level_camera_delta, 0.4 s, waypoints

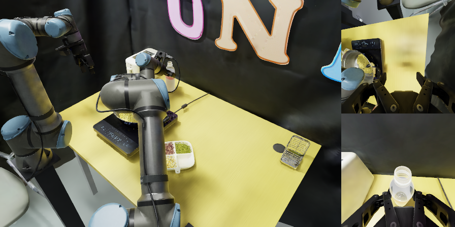R -17 796 1300, 46 65 61, 80 0 -60, 55. L -452 687 1150, 20 96 -17, -72 26 64, 87. Camera 912, -1 65 76, 100 2 0

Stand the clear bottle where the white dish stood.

R500500500500500500518 L500500500500500500499
